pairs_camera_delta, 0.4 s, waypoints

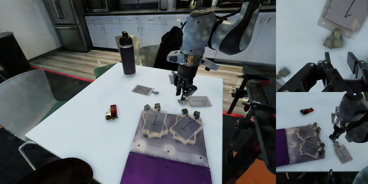R 203 18 634, 0 79 61, 32 57 -75, 36. Camera 467, -7 -79 -61

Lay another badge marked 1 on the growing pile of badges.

position x=-36 y=-22 z=-40 rotation rx=+3.9 ry=+30.0 rz=+23.0 grip=-1
